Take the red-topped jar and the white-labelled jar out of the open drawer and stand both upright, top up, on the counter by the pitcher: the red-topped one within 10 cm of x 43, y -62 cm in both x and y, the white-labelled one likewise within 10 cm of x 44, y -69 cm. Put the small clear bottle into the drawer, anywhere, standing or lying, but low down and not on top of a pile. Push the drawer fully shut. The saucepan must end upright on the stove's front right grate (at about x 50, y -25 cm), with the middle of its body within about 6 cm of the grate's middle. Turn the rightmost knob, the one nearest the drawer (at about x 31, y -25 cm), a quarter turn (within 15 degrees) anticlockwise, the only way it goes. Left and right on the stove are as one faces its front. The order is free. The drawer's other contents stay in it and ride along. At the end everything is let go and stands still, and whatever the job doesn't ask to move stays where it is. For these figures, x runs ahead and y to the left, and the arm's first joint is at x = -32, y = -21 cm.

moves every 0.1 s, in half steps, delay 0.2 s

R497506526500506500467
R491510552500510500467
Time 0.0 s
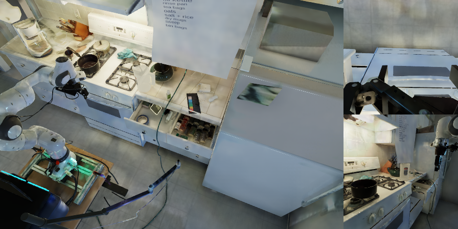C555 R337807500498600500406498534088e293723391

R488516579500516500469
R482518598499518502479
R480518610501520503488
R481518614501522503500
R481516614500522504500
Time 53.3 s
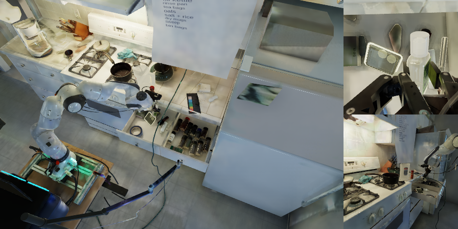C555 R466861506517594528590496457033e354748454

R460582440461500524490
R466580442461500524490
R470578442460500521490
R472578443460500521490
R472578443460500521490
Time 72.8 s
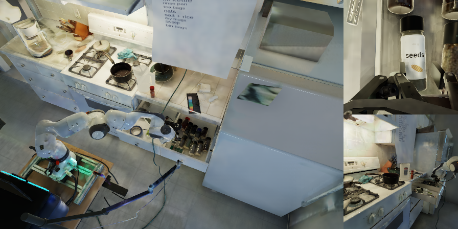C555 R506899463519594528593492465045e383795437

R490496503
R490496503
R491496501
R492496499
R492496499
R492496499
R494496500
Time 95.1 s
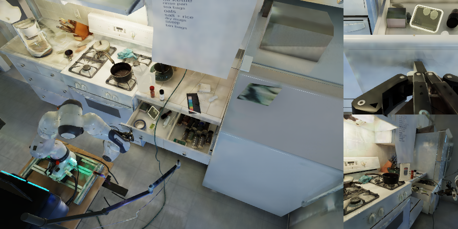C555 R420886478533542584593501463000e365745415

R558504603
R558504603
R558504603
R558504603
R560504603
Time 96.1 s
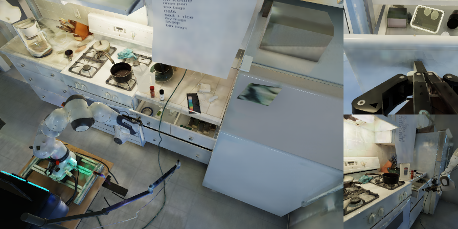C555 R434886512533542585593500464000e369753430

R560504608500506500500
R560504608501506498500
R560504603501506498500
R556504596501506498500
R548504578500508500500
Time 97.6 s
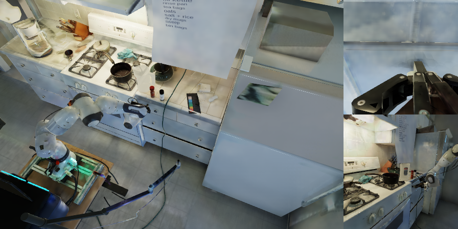C555 R448886543533541585593500463000e373767445

R519506530
R519504530
R516502532
R516502532
R516500532
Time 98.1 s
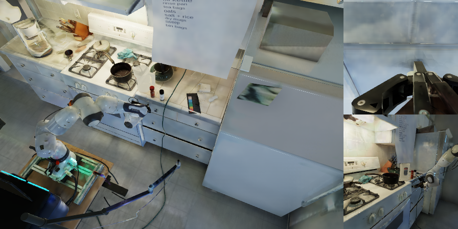C555 R448886543534542584593500463000e373768446

R516500532
R516500532
R516500532
R516500532
R508498514
R501494498
R492490482501504498540
R483486466501502498540
R460482453503502497538
R440478443506500496529
R424474440507500494520
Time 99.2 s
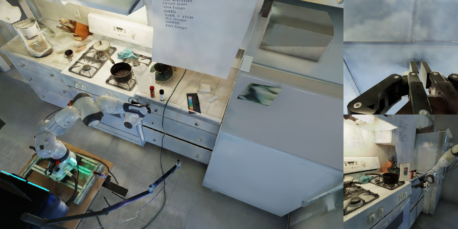C555 R447886542534542584593501463016e372767445

R414472438507498494511
R409470440507498492500
R408466444507498492500
R405466452508500490500
R405466458508500490500
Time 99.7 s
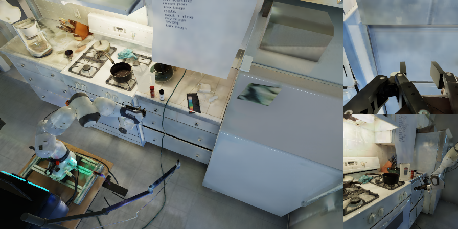C555 R435885534531538587594502466040e371760440

R402468470508500490500
R403470479507500492500
R405472490507502492500
R409472498507502492500
R412474508505502491500
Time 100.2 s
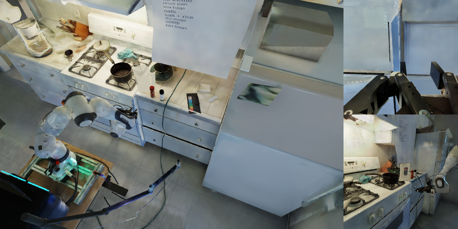C555 R417883531529531590595503469040e368754438

R416476513505502491500
R419478517506502489500
R419480521506502489500
R419482521504502491500
R419486523504502491500
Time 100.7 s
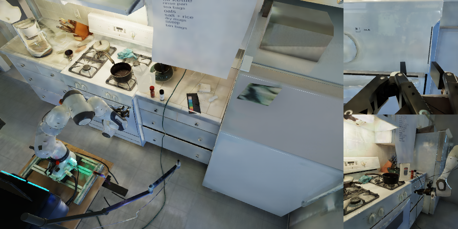C555 R399880535527524593596503471040e366752439

R418486525504502491500
R419488523504502491500
R446492514501504492500
R453494512501504492500
R460496509501504492500
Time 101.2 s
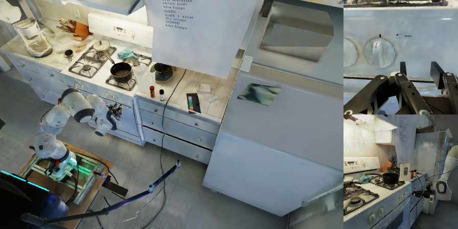C555 R384878541526520595596503473040e364752442

R460498509501504492500
R470500506499504491500
R474504505498506493500e505508504
R479504505498506493500e508510501
R482504504498506493500
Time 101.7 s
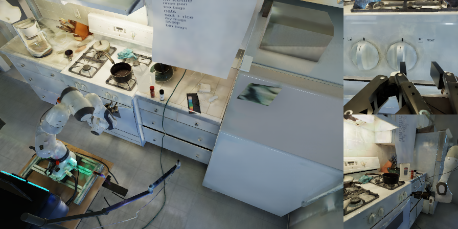C555 R376877544524517595597503475040e363752444

R487506500500506494500
R491506496500508494500
R493506495500508494500
R493506495498508495500
R495506496498508495500
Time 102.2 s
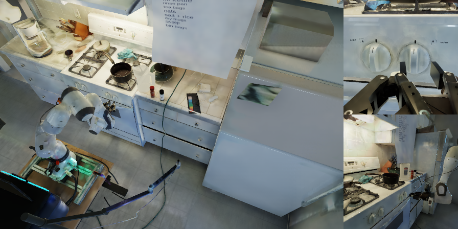C555 R371876546523515596597502476040e364753445

R500506494498508495500e512508492
R505506493496508494500e511508489
R508508490496508494500
R511510489496508494500
R509510488496506494500
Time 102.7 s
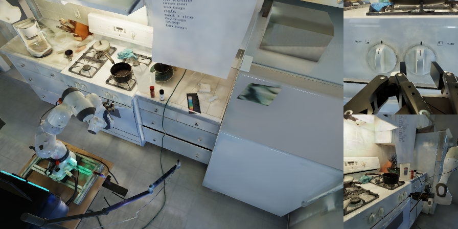C555 R369875547524514596597502476040e365754445

R508510490495506496500
R505508491497506497500
R505506493
R501502496
hold
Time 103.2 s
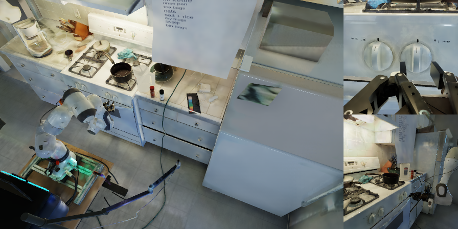C555 R370877546526515595596500473040e366755444

hold
hold
hold
hold
hold
hold
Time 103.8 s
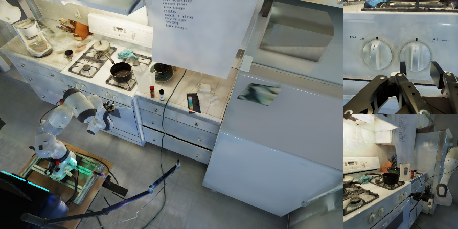C555 R370877546527515595596500473040e366755444

R508504520
R516510542
R524514562
R527522576
R517526564
R508524546496496500500
R500522528495496502460
R500518517495496502460e504512506
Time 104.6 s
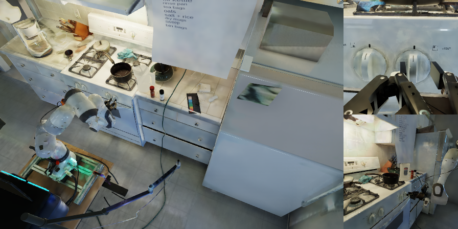C555 R374877554528513595596500471040e367758446

R500516513496496500463e503508503
R500514513496496500472
R500510511496498500481
R508508507496500499489
R508508507496500499489
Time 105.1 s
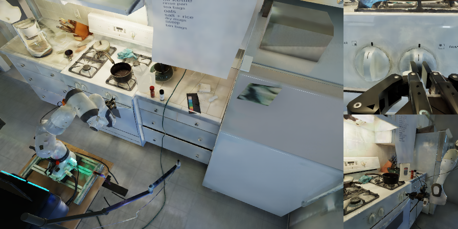C555 R373878555527514595596500472012e367759447

R508508507496500499488
R508508507
R508508507
R508508507
R508508507
R508508507484492458490
R508508507472486415490
R508508507463480382490
R508508507459478365490
R510506508457478358490
R510506508457478353490e448480553
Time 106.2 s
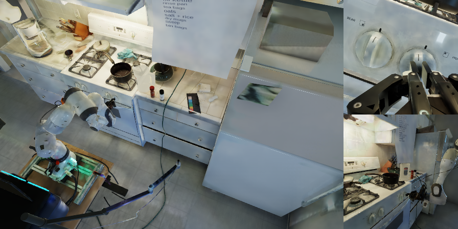C555 R372878555527514595589460481012e365758450

R511504506457478352490e452484548
R512502507459478352490
R512502509471484395490
R512500509483492438490
R510500508492496469523
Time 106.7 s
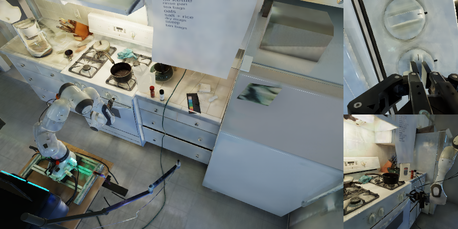C555 R372879555526515595524403509011e357755457

R510498508496498483523
R510498508497500490523
R507500505498500495514
R503500503499500497506
hold
